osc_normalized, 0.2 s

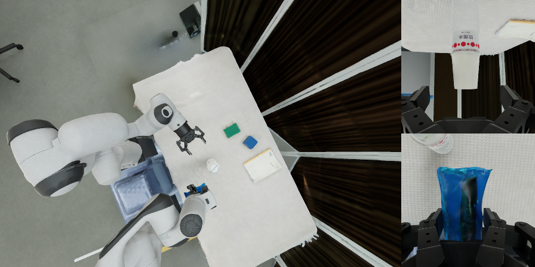R 320 -91 264, 2 0 -100, 5 -100 1, 46. L 413 111 230, 25 -91 -34, 97 26 0, 85. Camera 443 136 1147, 2 4 -100, 92 -40 0

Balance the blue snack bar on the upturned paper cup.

[0.169, 0.096, 0.123, 0.000, 0.000, 0.000, 0.15, -0.003, -0.002, -0.001, 0.000, 0.000, 0.000, -1.00]
